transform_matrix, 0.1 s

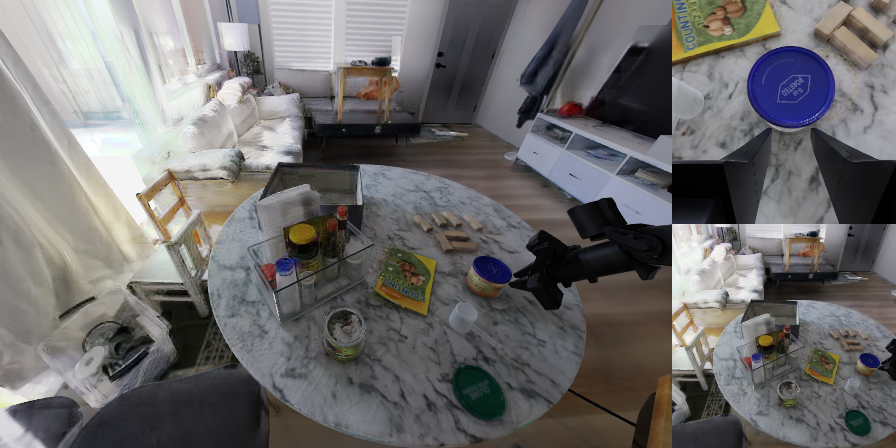R 451 -185 68, 55 8 -83, 13 -99 0, 35. Camera 430 393 517, 60 -51 -62, -63 -78 3
matrix: 0.827 0.131 0.547 0.451 0.108 -0.991 0.075 -0.185 0.552 -0.003 -0.834 0.068; gripper: 0.035

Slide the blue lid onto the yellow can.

matrix: 0.825 0.130 0.550 0.444 0.106 -0.991 0.075 -0.187 0.555 -0.004 -0.832 0.077; gripper: 0.063
